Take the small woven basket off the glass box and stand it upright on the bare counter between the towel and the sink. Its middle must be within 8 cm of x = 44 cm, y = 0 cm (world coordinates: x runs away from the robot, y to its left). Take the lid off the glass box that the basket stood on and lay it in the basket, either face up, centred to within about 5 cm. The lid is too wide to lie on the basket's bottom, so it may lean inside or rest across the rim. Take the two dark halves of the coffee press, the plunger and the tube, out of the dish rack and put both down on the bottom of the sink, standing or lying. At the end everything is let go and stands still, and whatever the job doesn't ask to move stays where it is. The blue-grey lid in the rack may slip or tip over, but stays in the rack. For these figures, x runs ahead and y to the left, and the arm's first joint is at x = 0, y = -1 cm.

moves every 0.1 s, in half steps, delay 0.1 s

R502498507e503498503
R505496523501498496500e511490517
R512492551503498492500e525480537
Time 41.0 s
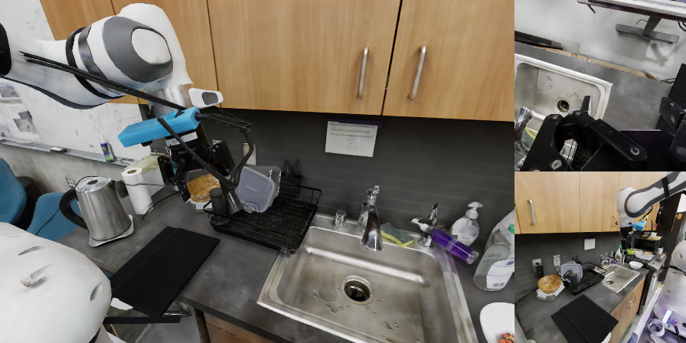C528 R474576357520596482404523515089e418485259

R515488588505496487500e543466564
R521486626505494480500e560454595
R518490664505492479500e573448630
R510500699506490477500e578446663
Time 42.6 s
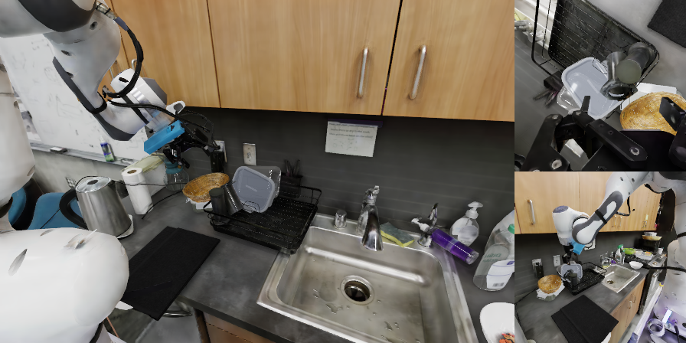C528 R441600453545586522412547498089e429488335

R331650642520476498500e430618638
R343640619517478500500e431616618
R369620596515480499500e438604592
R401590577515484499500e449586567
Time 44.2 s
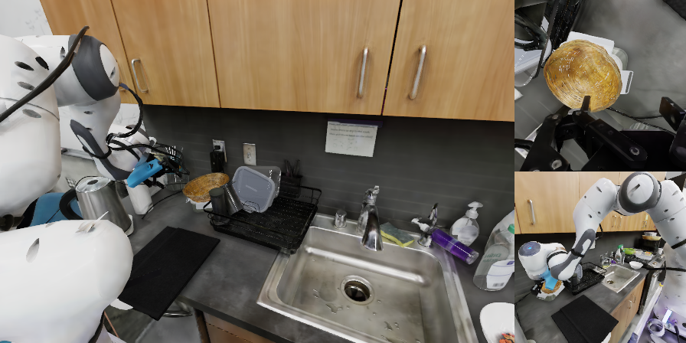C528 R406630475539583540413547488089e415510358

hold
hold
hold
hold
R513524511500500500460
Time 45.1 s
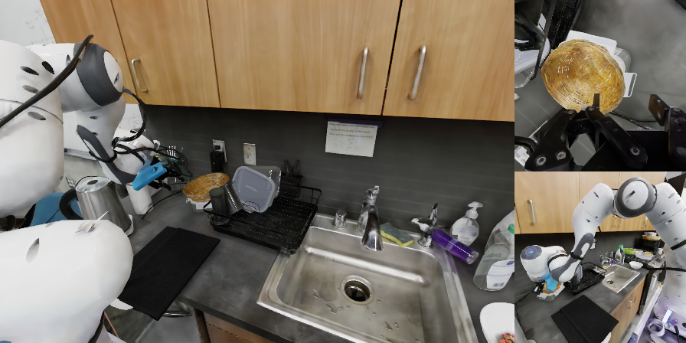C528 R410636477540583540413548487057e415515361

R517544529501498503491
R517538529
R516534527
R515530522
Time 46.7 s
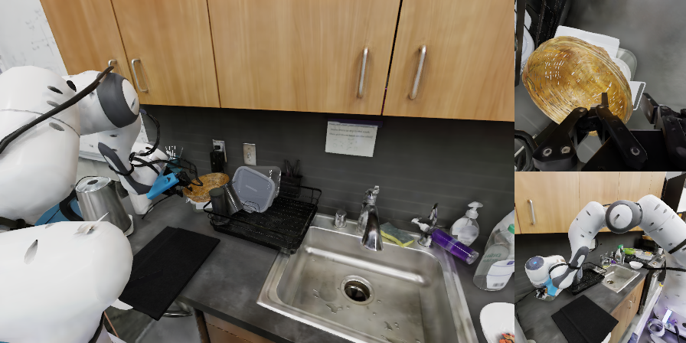C528 R414648484539582541413548488048e416526367

R503502503
hold
R496502499
R494500498
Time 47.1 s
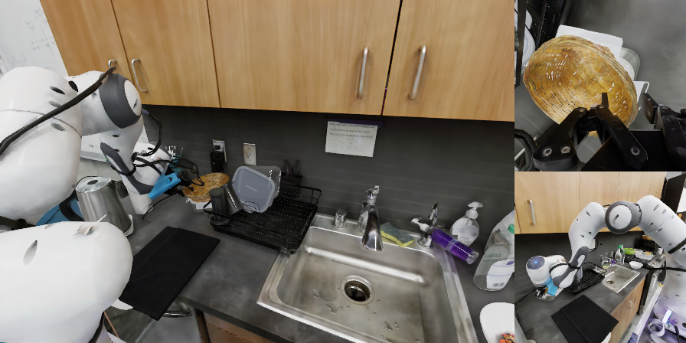C528 R415648484539583541413547487048e417526368

R496500499
hold
hold
hold
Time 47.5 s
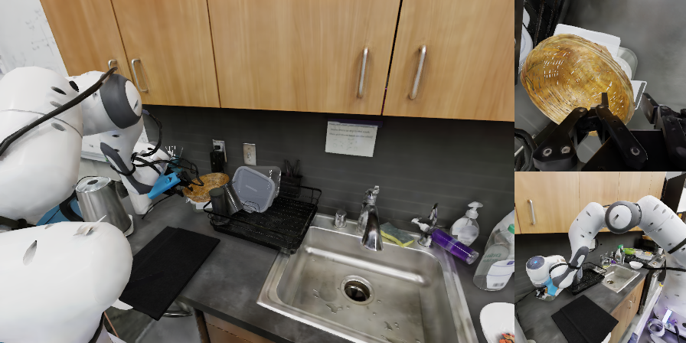C528 R414648484538583541413547487048e417526368

hold
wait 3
R501500498498500499460
R501500498498500499460
R501500498498500499460
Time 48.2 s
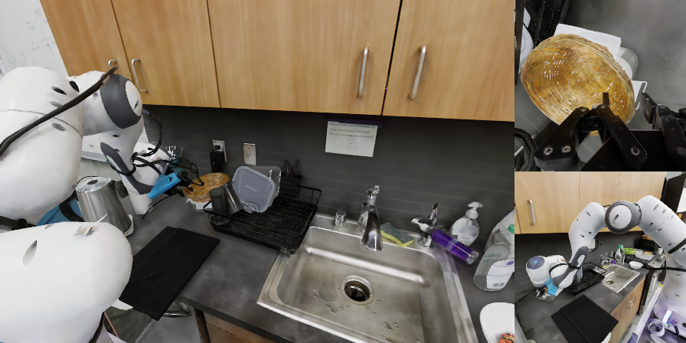C528 R415648484538583541413547486036e417526368

R501500498500502500464
R501500498500502500474
R501500498500502500483
R501500498500502500491
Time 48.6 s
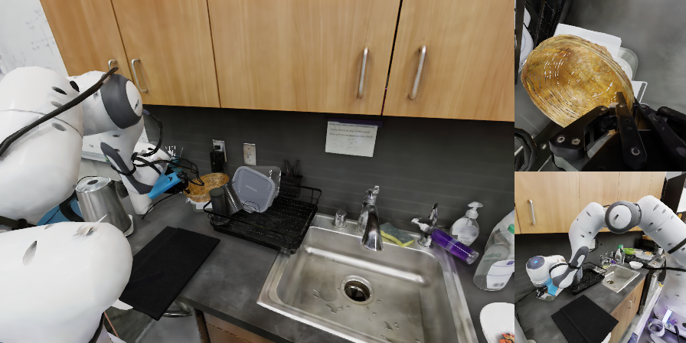C528 R415648484538583541413547486008e417526368

R499502496500500500492
R499502496500500500492
R499502496
R499502496
R499502497
R499502497
R499502497
R499502497
R499502496
R499502496
R499502496
R499502496
R494480494
R490458492
R477444469500504500492
R466434446500508500492
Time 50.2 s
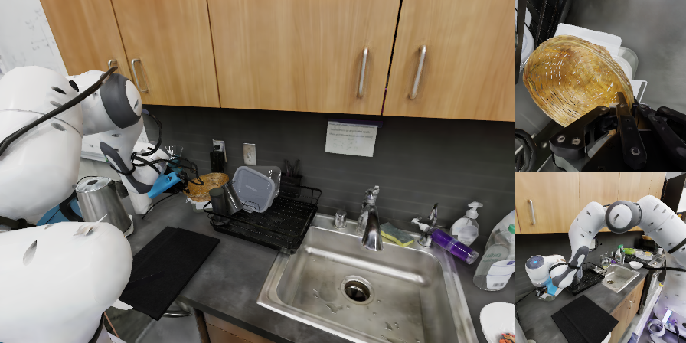C528 R414647484538583541413547486008e416524366

R461426429500512500492
R462424416500514500492
R464426409501516498492
R468430406501516498492
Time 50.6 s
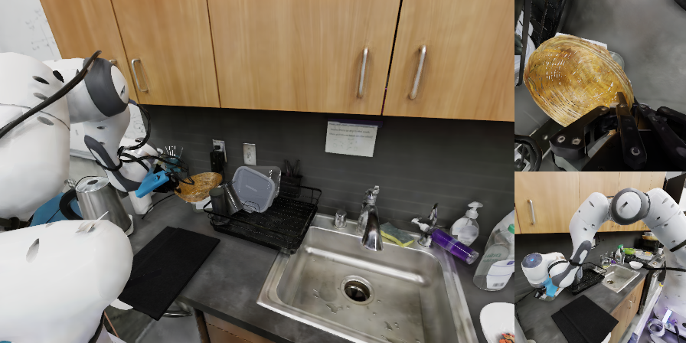C528 R406641475539583539412547489008e413517362

R470434405501516498492
R470434405501516498492
R471434407501516498492
R472434405500518500492
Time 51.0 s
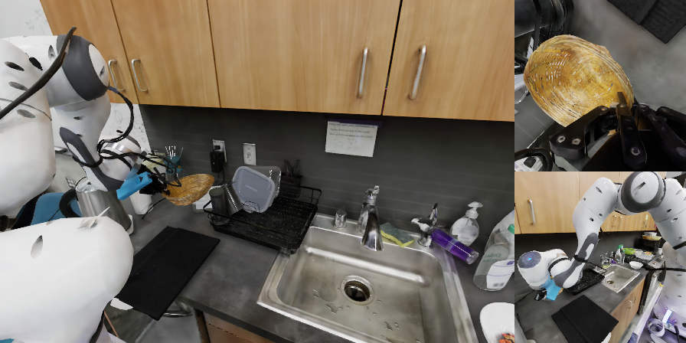C528 R400636462542583537412547494008e410508355

R475436404500518500492
R475438402500518500492
R483444398500520500492
R490448397502522501492
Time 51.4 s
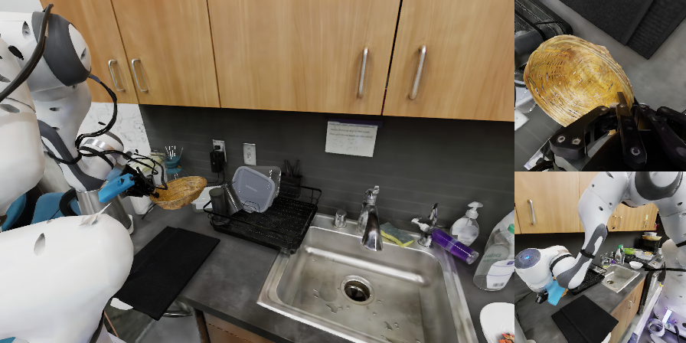C528 R395631449544583533412547500008e409501348

R506456394503526499492
R517464393503528499492
R533476399500530500492
R546484406500530500492
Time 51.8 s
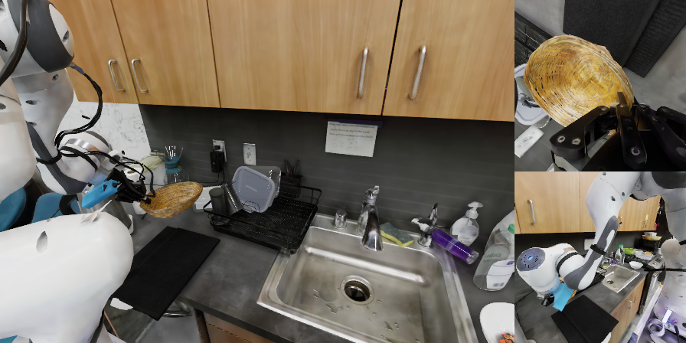C528 R396629433549583527413547512008e410495341

R563494418502530501492
R572502430502530501492
R579506439502530501492
R583512451502528501492
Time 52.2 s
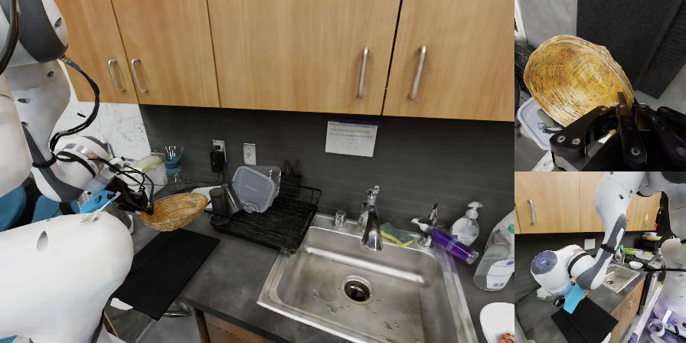C528 R404633423552583520415548522008e411493339

R585516458504526501492
R582518465503526503492
R580522471505524504492
R579524475505522504492
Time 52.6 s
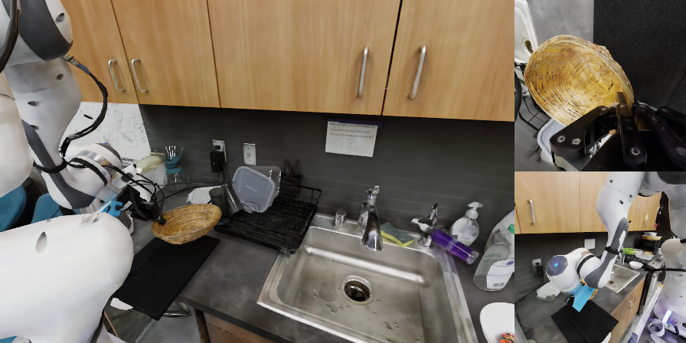C528 R417638415555582512419549533008e413493339

R578526477505522504492
R579530479506520502492
R581534482506520502492
R581538482506520502492
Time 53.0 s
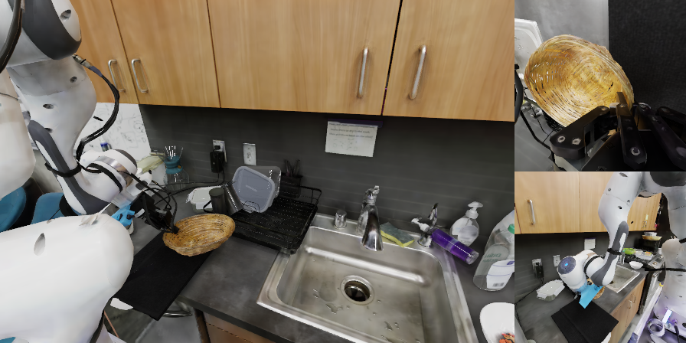C528 R429643409556583506424549542008e416493341

R581542482506520502492
R583542483506520500492
R580542484504520499492
R555528494504514499492
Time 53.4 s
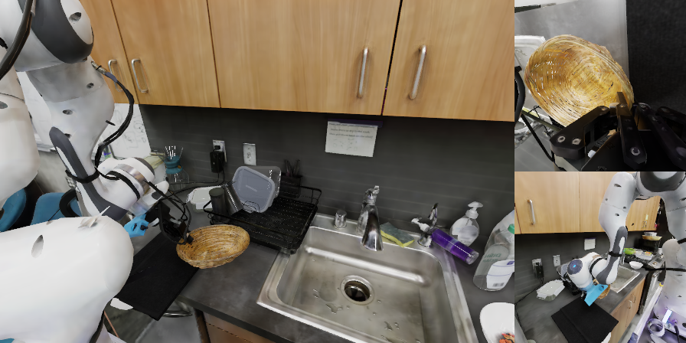C528 R441649404556583500429549551008e418495344

R545530499504512501492
R537532503506510502492
R537534504506508502492
R531528509506506500492
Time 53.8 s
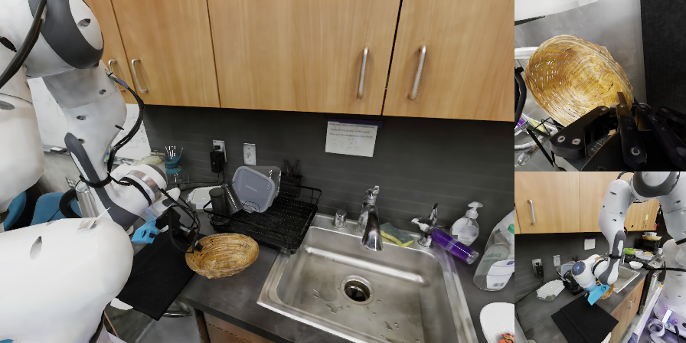C528 R448655401556583496433548556008e419498348

R523528512
R513526517
R509526522
R508524526
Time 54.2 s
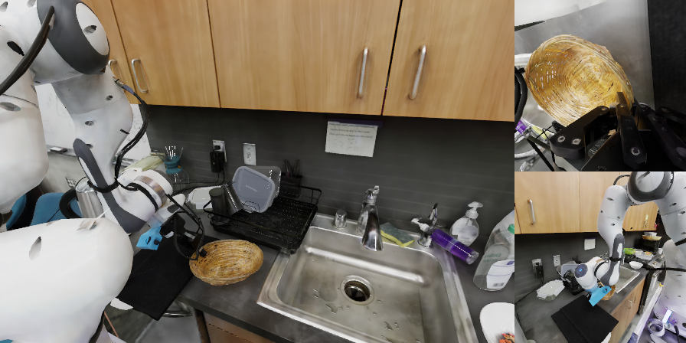C528 R449658399556583495433548557008e419500350

R508522526
R510522527
R508520526
R508516526
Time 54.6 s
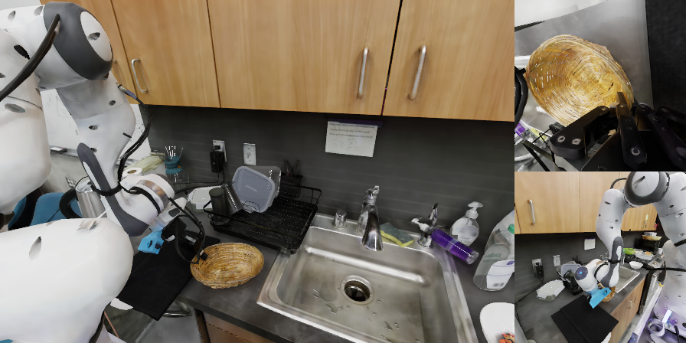C528 R450662399556583495434548557008e418503352

R508514526
R506508525
R506504525
R506502525
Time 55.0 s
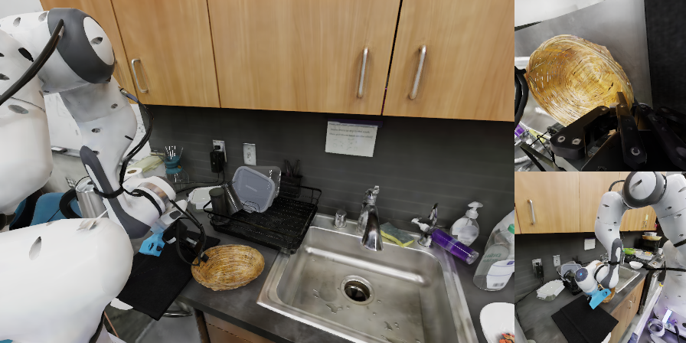C528 R450663399556583495434548557008e418504354

R506500525
R506500525
R505500521
R504502514
